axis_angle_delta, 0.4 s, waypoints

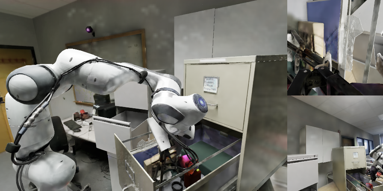R 399 -258 390, 29 65 -70, 30 64 71, 80. Camera -155 -573 764, 80 55 -23, 56 -83 -5

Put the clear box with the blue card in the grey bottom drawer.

position: 2.2 5.0 -6.5; rotation: -0.09 0.74 0.67 1.6; gripper: 8.0
